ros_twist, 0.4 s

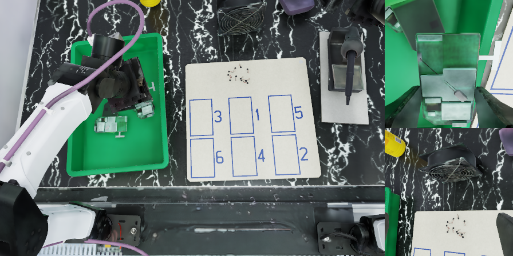R 418 -190 331, 87 33 -38, 11 -86 -49, 88. L 302 211 114, 40 -11 -91, 25 -94 22, 43. Camera 3 11 850, 29 9 -95, 4 -100 -8

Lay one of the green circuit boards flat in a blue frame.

right_twist: {linear: {x: 0.000, y: 0.000, z: 0.000}, angular: {x: 0.00, y: 0.00, z: 0.00}}
right_gripper: {position: 0.088}
left_twist: {linear: {x: -0.069, y: -0.099, z: 0.000}, angular: {x: 0.09, y: 0.03, z: -0.13}}
left_gripper: {position: 0.029}
